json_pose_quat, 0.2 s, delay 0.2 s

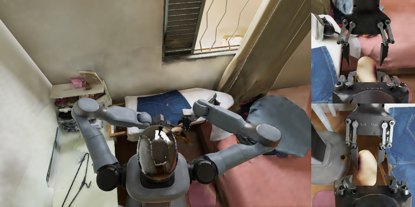R 347 -189 370, -3 33 -95, 100 8 0, 75. L 343 -164 367, 3 -74 -67, -100 -4 0, 48. Camera -152 16 1485, 55 -4 -83, -7 -100 0
{"right": {"position": [0.347, -0.189, 0.370], "rotation": [0.122, -0.668, -0.725, -0.112], "gripper": 0.075}, "left": {"position": [0.343, -0.164, 0.367], "rotation": [0.281, 0.658, -0.635, 0.292], "gripper": 0.048}}

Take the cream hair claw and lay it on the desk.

{"right": {"position": [0.348, -0.195, 0.387]}, "left": {"position": [0.344, -0.164, 0.367], "rotation": [0.280, 0.659, -0.634, 0.293], "gripper": 0.004}}
